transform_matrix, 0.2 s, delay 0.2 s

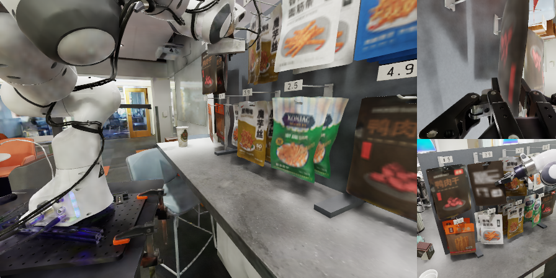R 521 287 512, 28 89 -37, -95 30 -1, 28. Camera 316 -531 291, 13 97 -19, 99 -14 -3
matrix: -0.107 -0.954 0.279 0.521 -0.357 0.298 0.885 0.287 -0.928 -0.005 -0.372 0.512; gripper: 0.028

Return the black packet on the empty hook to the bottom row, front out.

gripper: 0.060
